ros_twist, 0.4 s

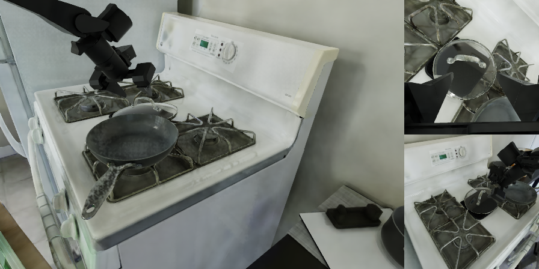R 456 117 114, 56 11 -82, 53 -81 25, 86. Camera 197 -517 394, 54 66 -52, 80 -60 6

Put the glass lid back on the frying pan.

twist: {linear: {x: 0.047, y: 0.068, z: -0.034}, angular: {x: 0.21, y: 0.01, z: -0.20}}
gripper: {position: 0.086}
